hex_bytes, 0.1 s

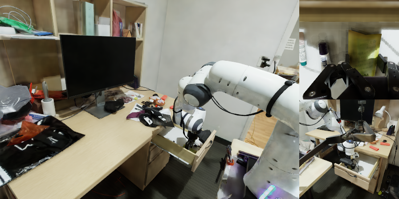R 371 785 902, 0 100 0, -61 0 -79, 58. Camera 590, 4 42 91, 99 -10 0

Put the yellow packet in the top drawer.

8008008008008008007D4
